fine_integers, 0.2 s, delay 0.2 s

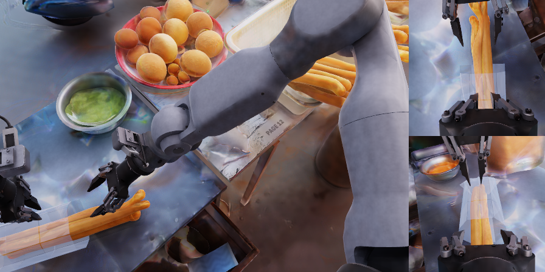R 489 29 138, 26 74 -62, 90 -42 -11, 68. L 525 127 182, -2 -3 -100, -91 41 1, 23. Camera 135 -12 856, 37 -34 -86, -67 -74 0
48942,2881,13765,-20734,-12555,-9067,6845,52463,12664,18218,16910,-26103,206,2309

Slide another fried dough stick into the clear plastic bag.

48566,1912,15199,-20726,-12564,-9101,6842,52598,12848,19572,16929,-26180,177,2404
